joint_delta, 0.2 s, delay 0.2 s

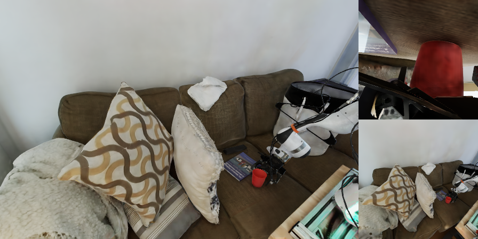R joints -72 88 28 -103 0 133 -149, 344 -40 51, -4 88 -48, -100 -5 -1, 88. Camera 63 743 873, 69 -47 -55, -52 -85 7

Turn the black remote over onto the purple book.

R492464501504503463511500
